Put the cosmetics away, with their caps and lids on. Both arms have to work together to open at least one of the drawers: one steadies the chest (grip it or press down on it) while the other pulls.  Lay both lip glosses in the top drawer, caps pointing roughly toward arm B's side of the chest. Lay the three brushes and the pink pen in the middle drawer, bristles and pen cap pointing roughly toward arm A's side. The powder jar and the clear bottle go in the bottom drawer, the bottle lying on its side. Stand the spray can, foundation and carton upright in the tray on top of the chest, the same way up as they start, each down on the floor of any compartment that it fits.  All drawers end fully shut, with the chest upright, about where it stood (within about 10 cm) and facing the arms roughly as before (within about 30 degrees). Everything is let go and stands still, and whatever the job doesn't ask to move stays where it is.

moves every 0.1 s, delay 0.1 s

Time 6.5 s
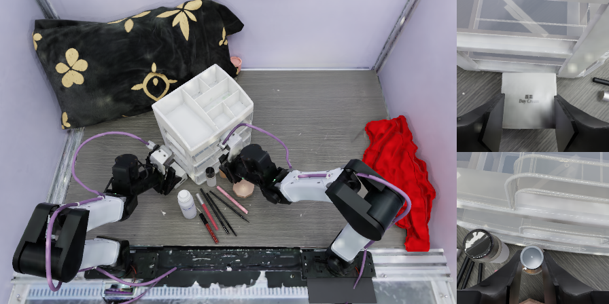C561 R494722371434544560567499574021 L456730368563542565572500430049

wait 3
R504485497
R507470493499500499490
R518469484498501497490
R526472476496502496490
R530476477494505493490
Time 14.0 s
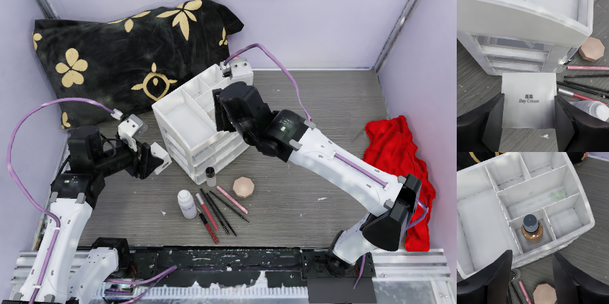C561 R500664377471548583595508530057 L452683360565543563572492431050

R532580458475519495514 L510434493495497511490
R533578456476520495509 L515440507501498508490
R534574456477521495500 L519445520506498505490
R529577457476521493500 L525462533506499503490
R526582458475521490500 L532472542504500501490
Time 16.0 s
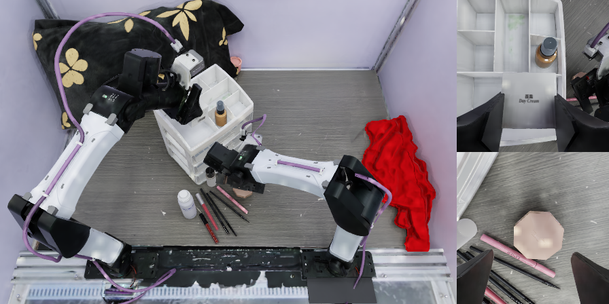C561 R510724356511586549597502477084 L479663383563555555566499425050

R506502496498500497500 L499497499
R503501498 L499498498
hold
hold
L500502500
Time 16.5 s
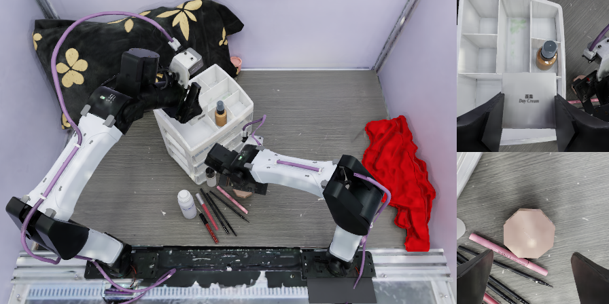C561 R512724355513587547597498476084 L478661383563553556567500426050

L500502500
L500502500
L500502500
L500502500
L500502500
L500502500
R499509503501501500500 L500512500
R498519505501502500500 L500523499
R498525507501503500500 L500533499
R496526509501503502500 L501533500
R494520510503503503500 L502523503503500498490
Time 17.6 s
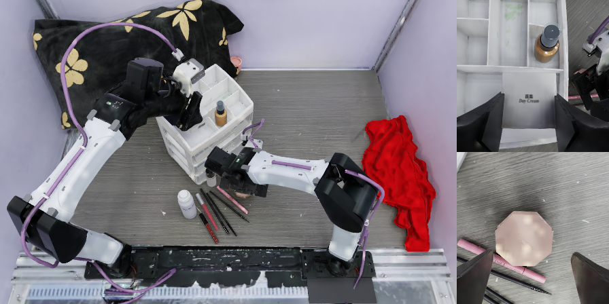C561 R513730355517588545597494476084 L478671381562557554567498426050

R494515509503502504500 L503515505505500497490
R493512507503501504500 L503508506506499497490
R493509507503501504500 L503505505505499497490
R493505507503501503500 L502502504505499497490
R494502506503500503500 L502501504504500498490
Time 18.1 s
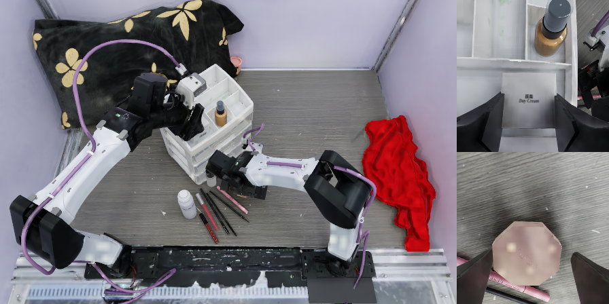C561 R513737356517588545596495474084 L478679381562556555567498426050

R495500505503500503500 L501501503503500498490
R495498505503500503500 L501501502
R495498504502500502500
R495497505502500502500
R496497504
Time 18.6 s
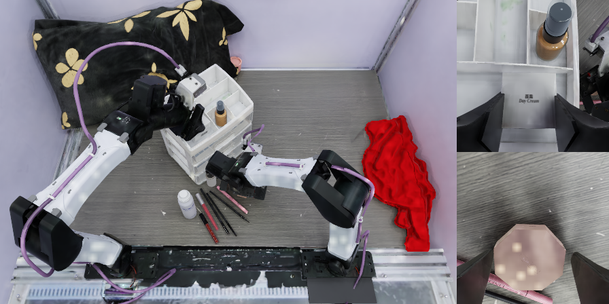C561 R513738357516587546596496474084 L479680382563554556567499426050

R496497504
R497497503502500501460
R498497502501500501460
R499497502501500501460
R500498501501500500460
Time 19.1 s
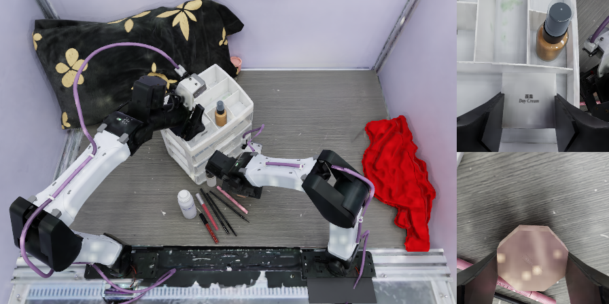C561 R512737357515587547596498474067 L479680382563553557567500426050

R500498501501500500460
R500498501501500500460
R500498501
R500498501
R500498501
R500498501
R500498501
R500498501
R500498501
R500498501
R500498501
hold
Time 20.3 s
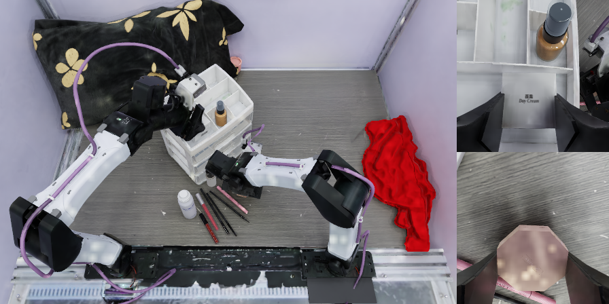C561 R512737357515587547596498474067 L479680382563553557567500426050

hold
hold
hold
hold
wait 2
L500500500499500500515
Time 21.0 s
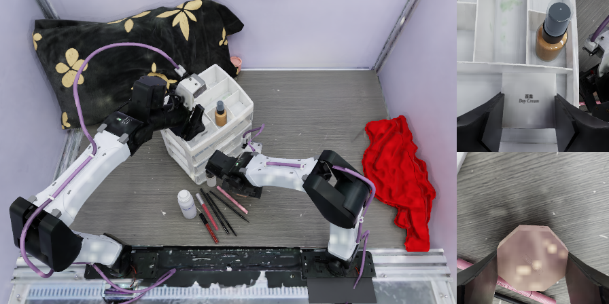C561 R512737358515587547596498474067 L479680382563553557567500426050

L500500500499500501515
L500500500499500501515
hold
hold
hold
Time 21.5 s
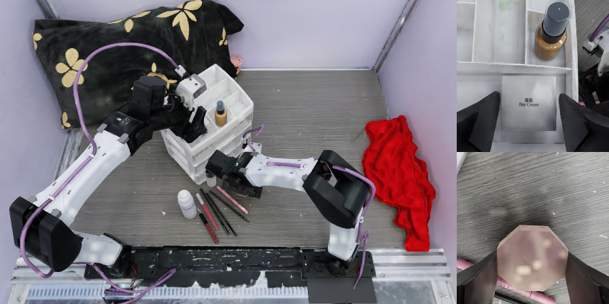C561 R512737358515587547596498474067 L479680382563553556567499425064

hold
L499498502
L500498502
R503482498499500499490 L491490493498500501500
R506463496 L483482483496501502500
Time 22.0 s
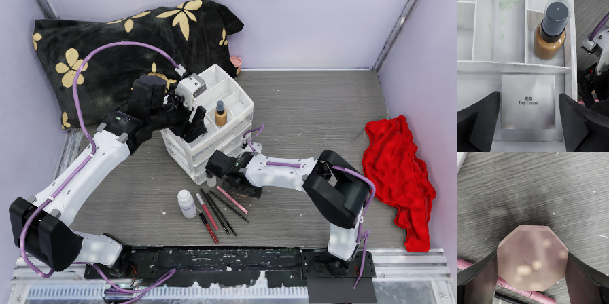C561 R512737358515587547596498474067 L479679382563554556567499425064

R500451499499498501490 L480470478498504501500
R496449501500497503490 L480462475502506500500
R504469507500492504490 L478470462507515501500
R515491511499489503490 L477482450509522503500
R535507520498485502490 L473500437510527503500
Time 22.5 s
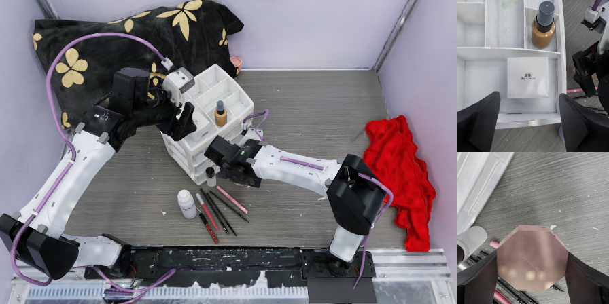C561 R510720361508585552597506476067 L472668375566553554563500422064

R543513528498482503490 L472514429509530503500
R548514537498478503490 L474535428504529502500
R547510544499474503490 L477545432500529500500
R541510554499471501490 L481560439497526497500
R536511560499468500490 L483568443495524495500
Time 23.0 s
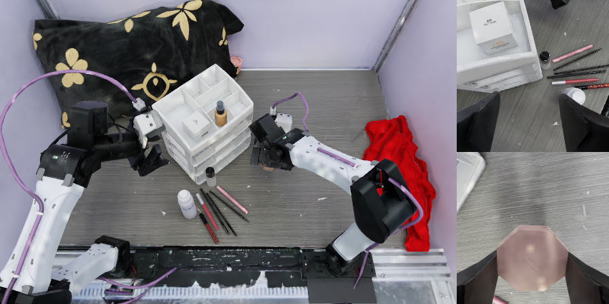C561 R534722375503586551599505486067 L460672353577549541541511410064

R530512561500467497490 L490569453494520494500
R525510562501468496490 L497566462493518494500
R516506556504472497490 L508556472495515495500
R509505551506477499490 L515549479497512496500
R501517532503483501490 L517535484498509496500
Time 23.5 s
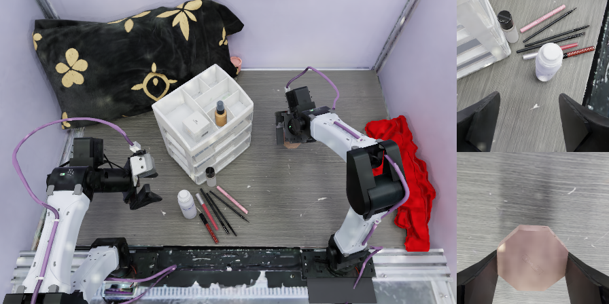C561 R551725396497587549600498510067 L455697340583551523527501404064

R496530515500488502490 L517523488500508496500
R492533505499491503490 L512511493500504496500
R490532501499493504490 L508507495499502496500
R491529498498494504490 L506506495498501496500
R491525499498495504490 L505507494497501497500
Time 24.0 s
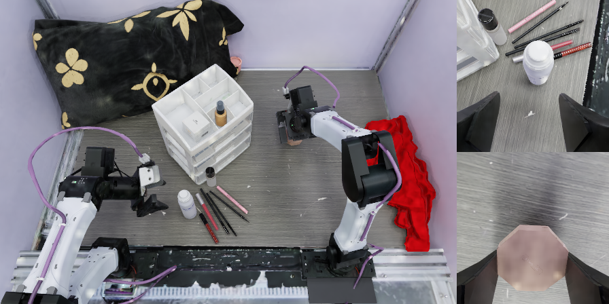C561 R553732401495587550598495518067 L458703338584550520521504402064

R491520499498496504490 L505507492496502497500
R491516499498496504490 L505507491496502497500
R491515498498496505514 L504506492496502497500
R491514498498496505506 L503503494497502498500
R491514498498496504506 L502499497
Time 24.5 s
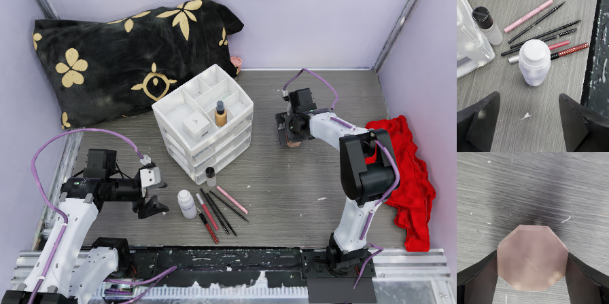C561 R553734401495587550598495519071 L459705337585549518520501402064

R492514497498496504500 L502499498
R493514496497497503500
R495510496498497503500
R496504499
R498500500
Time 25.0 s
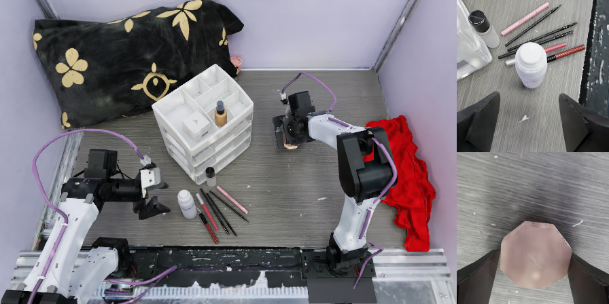C561 R551738400491587548598498522073 L460704336586548517519500402064

R501498501501501500500
R502498501
R502499500
R502499500
R502499500
R502499500
R502499500
R502499500
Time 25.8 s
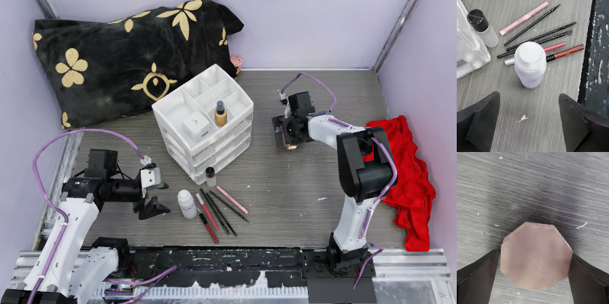C561 R551738401489587548597499523073 L460705336586548516519499402064

hold
hold
hold
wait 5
R501480497499500500500 L504504502
R501462494498500500500 L509509503
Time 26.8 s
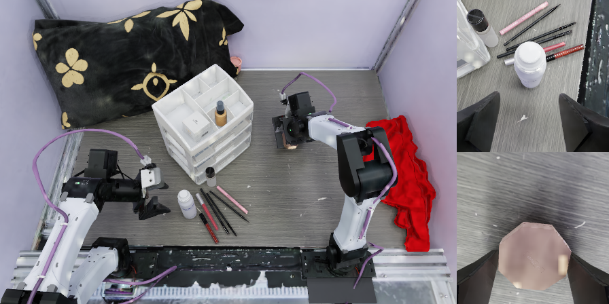C561 R551738401490587548598499522073 L460705336586548516519499402064

R495447499502499502500 L516515505501499500500
R488435510507498505500 L519522507
R475445506514496510500 L517524509501496501500
R463460496516492513500 L515522513500495501500
R451474474518489515483 L511516515502494501500
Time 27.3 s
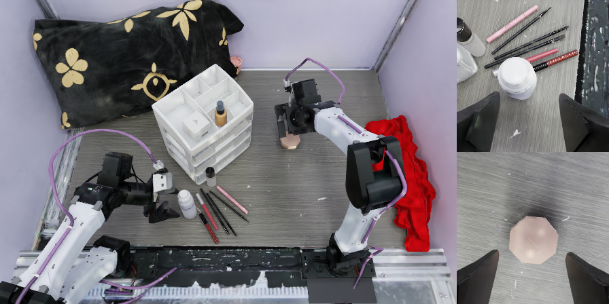C561 R551722402488583554598500521073 L466710334587548511514497401064

R438480461520485517483 L509512515503494500500
R431478456524483516488 L507509513504495500500
R431472459528483516500 L506507511504495500500
R429469462531484515500 L503505509504496500500
R429471462532484514500 L501506507503496501500
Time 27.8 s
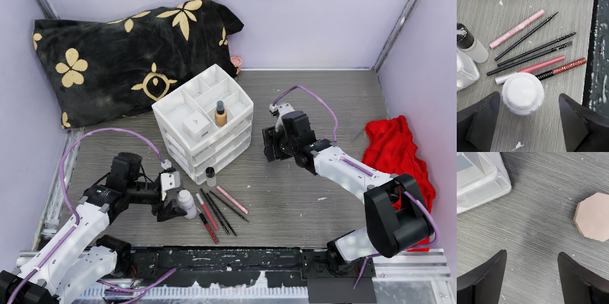C561 R532718382467567566592507539056 L470712337587548513517498401064

R429473460530484513500 L499506507502497501500
R431474458529484512500 L498506505502497501500
R436477461525485512500 L498506504502498501500
R439480463521486512500 L498506504502498501500
R451488476516490510500 L498505504
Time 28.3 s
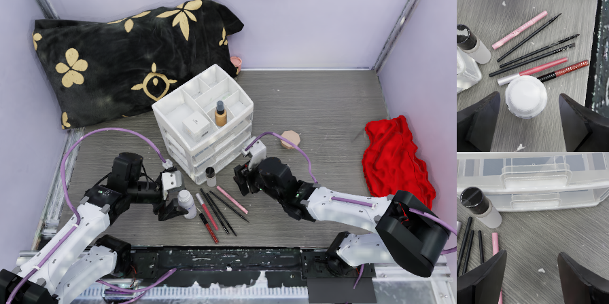C561 R507716360442544569577502563056 L470713337586548515518499402064

R460498484512493507500 L499503503
R473506495508496504500 L500501503501499500460
R481510501506498502500 L500500501501499500460
R487503503505498502500 L500500500500500500460
R490498501505498502500 L500500500500500500460
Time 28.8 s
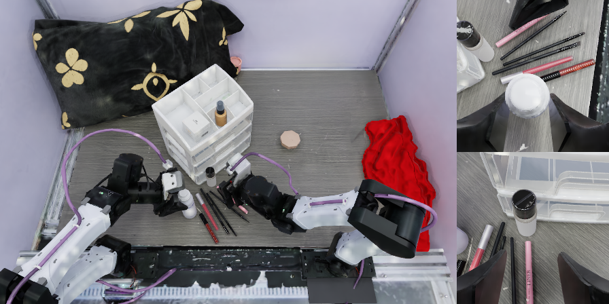C561 R496720355436536568573501569056 L470714338586548517520500402041

R492493500505498502500 L500501499499500500460
R492493499504498502500 L500500499500500500460
R493496498504498501500
R494497498503497500500
R495498498503498500500
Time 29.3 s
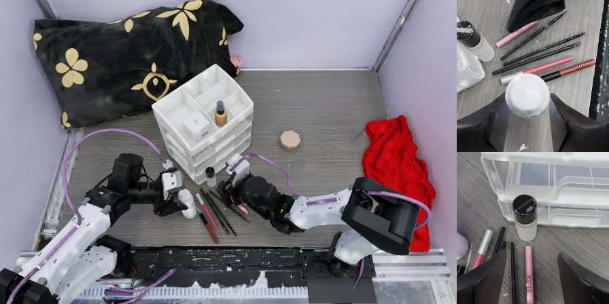C561 R495719356435533568573500569056 L470714338586548517520500402041

R497499499
R497500498
R499500499
hold
hold
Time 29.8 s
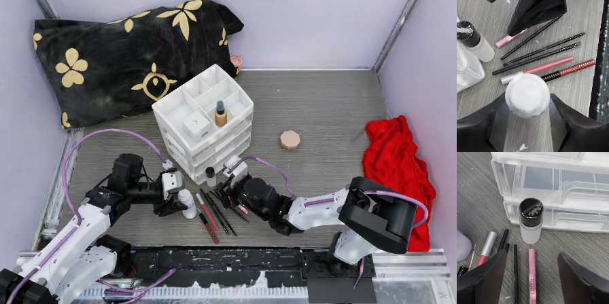C561 R493719355434532568571499570056 L470714338586548517520500402041

hold
R492504510500501501500 L498484496498500500490
R483507518500501502500 L496469491497500501490
R477513523 L493459494494496504490
R473508525501500504500 L491451501493493506490
R475500522502500506500 L484444510491484510490
R478497518503499506500 L476440515488477514490
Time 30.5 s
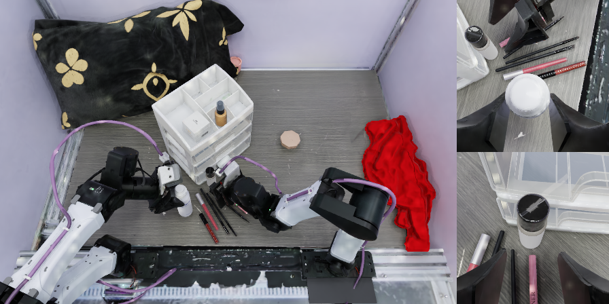C561 R489728359436536568572497569056 L468703338583552520524498403041

R483498512502498505500 L474430521490472514490
R487501509501498504500 L474423524494470512490
R490498507501498503500 L477420527498470508490
R491494507501498504500 L480420527501470505490
R491490507501498504500 L485421531503470502490
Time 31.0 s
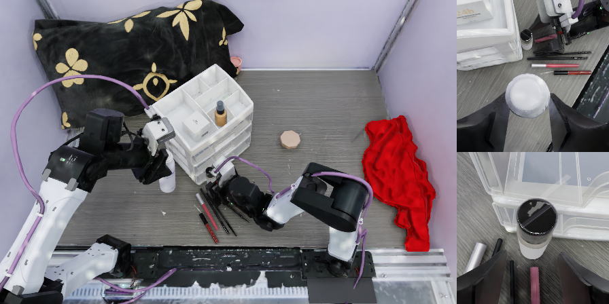C561 R487732361436535568572497569056 L461674349567562540553498415041

R491489507501498504500 L489420534505470499490
R492490506501499503500 L494426541507470497490
R493491506501499503500 L497431546508470495490
R494492506500499503500 L502442559510470493490
R497496503 L505449571511469492490
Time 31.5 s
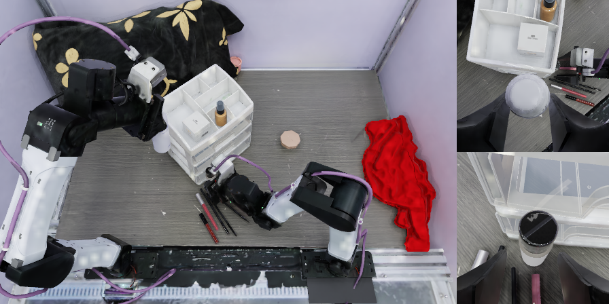C561 R485730362435533568572498570056 L461646364551558564577501437041

R498499501500499501460 L508463578511471492490
R499500499500499500460 L510469581513473492490
R499500499500500500460 L508485568511478493490
R500501499500500500471 L507495555510483494490
R500501499500500500471 L502497533509489495490
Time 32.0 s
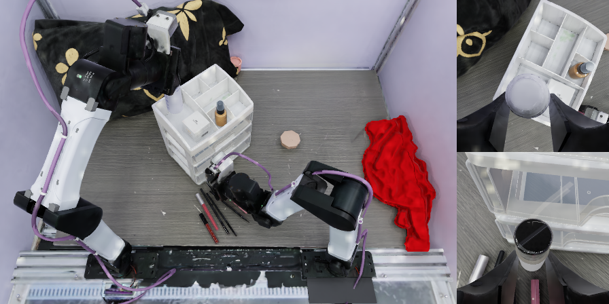C561 R484729363434532567571499570030 L465644389532556577592500462041

R500500499500500500471 L500498520508493497490
L499493512508496497490
L498483508509497497490
L498474507511497496490
L498471505511498496490
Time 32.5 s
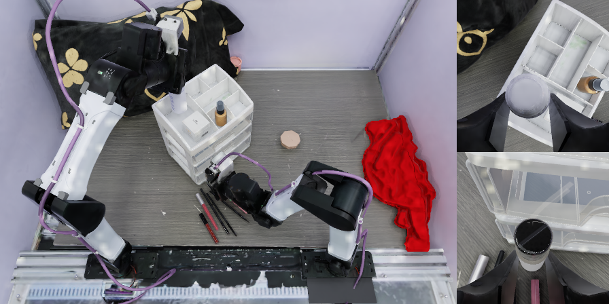C561 R484729363434532567571499570030 L466652395527558577594500467041

L498472505511498496490
L497473504510498496490
L497475503509498496490
L498480501507499497490
L499487501504499498490
